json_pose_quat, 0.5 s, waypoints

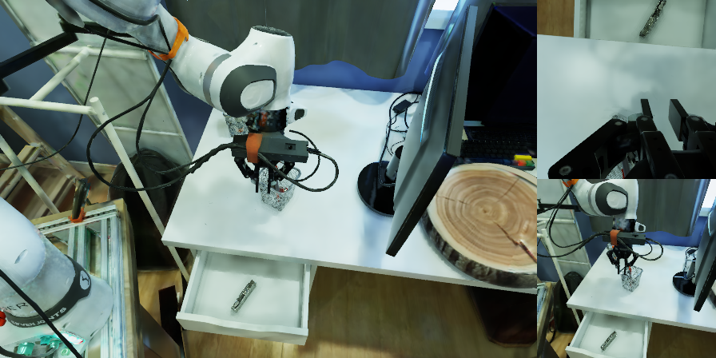R 439 112 169, -12 -20 -97, -92 39 4, 23. Camera 303 -320 764, 20 59 -78, 95 -33 0
{"arm": {"position": [0.439, 0.112, 0.169], "rotation": [0.107, 0.552, -0.826, 0.048], "gripper": 0.023}}

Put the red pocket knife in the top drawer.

{"arm": {"position": [0.505, 0.189, 0.140], "rotation": [0.090, 0.624, -0.766, 0.125]}}
